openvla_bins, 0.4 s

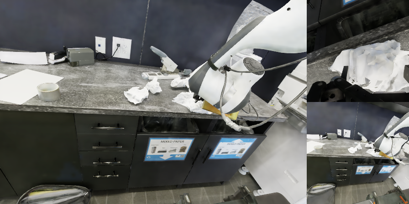R 255 13 754, -11 35 93, -94 -35 2, 87. Camera 432, 18 -82 -54

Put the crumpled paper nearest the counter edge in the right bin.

128 128 128 128 128 128 254
